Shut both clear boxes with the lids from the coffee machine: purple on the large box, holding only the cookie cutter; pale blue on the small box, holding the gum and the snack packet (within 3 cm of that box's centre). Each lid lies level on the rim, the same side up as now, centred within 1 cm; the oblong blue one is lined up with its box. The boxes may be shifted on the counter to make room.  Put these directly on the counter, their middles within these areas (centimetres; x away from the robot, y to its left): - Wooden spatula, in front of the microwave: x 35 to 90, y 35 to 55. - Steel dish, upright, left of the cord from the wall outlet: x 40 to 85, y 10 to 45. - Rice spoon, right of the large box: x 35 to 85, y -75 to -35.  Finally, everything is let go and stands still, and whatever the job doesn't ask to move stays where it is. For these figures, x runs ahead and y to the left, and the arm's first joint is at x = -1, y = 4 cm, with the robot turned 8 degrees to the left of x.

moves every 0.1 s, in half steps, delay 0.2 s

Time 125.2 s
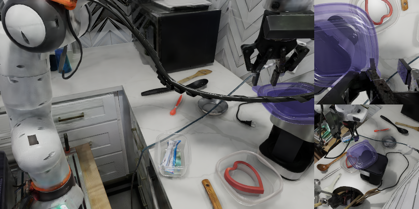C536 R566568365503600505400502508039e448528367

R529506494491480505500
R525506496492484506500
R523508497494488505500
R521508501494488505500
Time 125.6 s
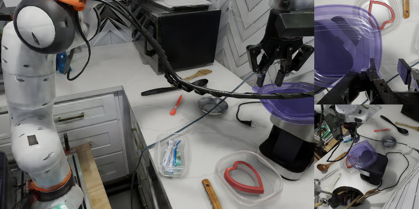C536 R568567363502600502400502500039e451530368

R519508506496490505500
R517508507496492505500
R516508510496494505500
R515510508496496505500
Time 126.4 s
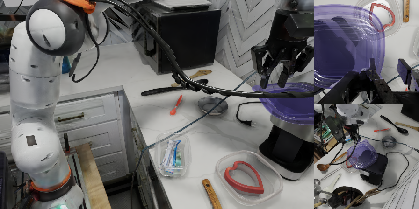C536 R570568363499600500400499495039e456532370

R500494500
R497494499
R495496498
R496500500
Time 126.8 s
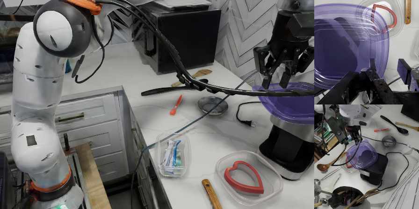C536 R571568363500600498400499495039e457534371

R496502500
R495502503
R495502503
R495502503
R495502503
R495502503
R495502503
R496500502
R497500504
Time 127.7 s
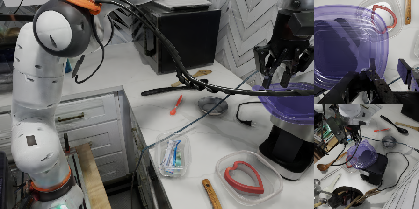C536 R571568363499600499400499495039e457534370

R500500504
hold
hold
hold
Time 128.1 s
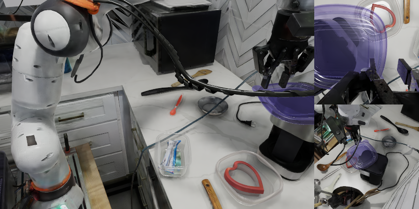C536 R570568363499600499400499495039e457533370

hold
R504500498
R504500498
R503510496502502499500
R501522497504504498500
R499534498
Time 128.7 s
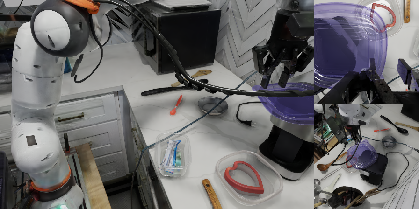C536 R570568363499600499400499495039e456533370

R496536500
R493534499504504498500
R493528499
R492518497
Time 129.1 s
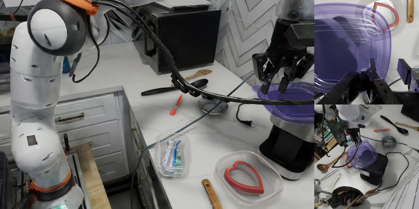C536 R571573363500600501400500495039e455532370

R491514496
R493514495
R494516492
R495510491
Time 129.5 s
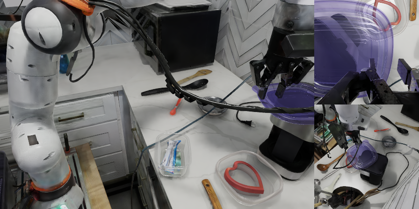C536 R571577364501600503400501495039e453531370

R495508491496504500500
R495506491496504500500
R498502492496504500500
R498500492496504500500
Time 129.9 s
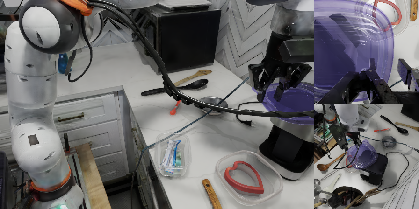C536 R570579364501600503400501495039e452530370

R497496490496504500500
R499496489496504500500
R499496489497504499500
R499496489497504499500
R498496492
R499496494
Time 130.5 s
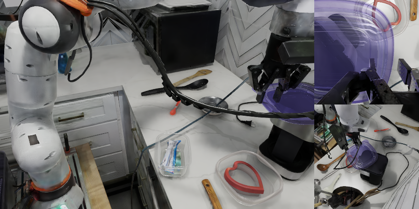C536 R570579363500600503400501496039e452530370

hold
hold
hold
hold
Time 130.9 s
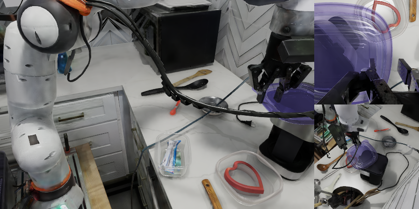C536 R570579363501600502400501497039e451530369

R500502500498500501460
R500500500498500501460
R500500500500500500464
R501500502500500500474
R500500500500500500480
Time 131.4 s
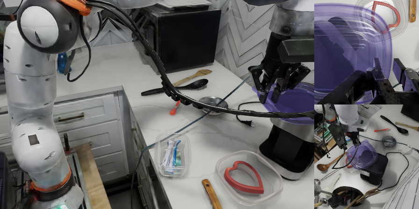C536 R570579363501600502400501497020e451530369

R500500500500500500480
R500500500500500500481
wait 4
R497476499
R495454498
R468448490
R442450480498496501490
